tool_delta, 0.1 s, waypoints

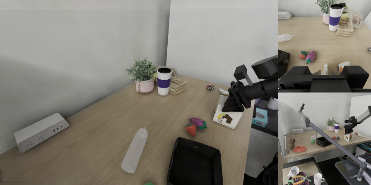R 367 360 420, -59 65 47, 63 0 78, 36. Camera 450, -2 53 85, 100 4 0

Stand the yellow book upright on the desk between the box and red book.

R513500436499499500514
